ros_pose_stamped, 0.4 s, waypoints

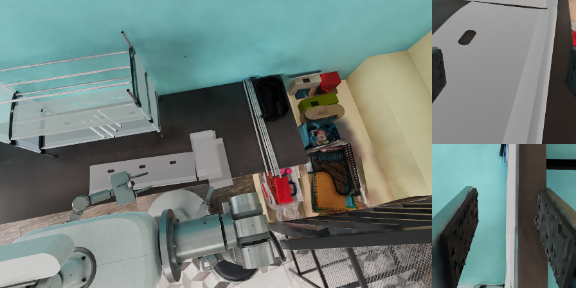R 162 -308 9, 84 -54 1, 1 0 -100, 34. L 271 24 85, 20 -90 -39, -98 -22 0, 70. Camera 70 -319 1260, 27 -5 -96, -20 -98 0
right_pose: {position: {x: 0.1624, y: -0.3082, z: 0.0090}, orientation: {x: -0.337, y: 0.620, z: -0.622, w: 0.340}}
right_gripper: {position: 0.0337}
left_pose: {position: {x: 0.2706, y: 0.0242, z: 0.0846}, orientation: {x: 0.652, y: -0.522, z: 0.430, w: 0.344}}
left_gripper: {position: 0.0703}

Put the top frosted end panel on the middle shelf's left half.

right_pose: {position: {x: 0.1652, y: -0.3090, z: 0.0090}, orientation: {x: -0.336, y: 0.618, z: -0.624, w: 0.341}}
right_gripper: {position: 0.0000}
left_pose: {position: {x: 0.2703, y: 0.0259, z: 0.0824}, orientation: {x: 0.653, y: -0.522, z: 0.428, w: 0.344}}
left_gripper: {position: 0.0699}
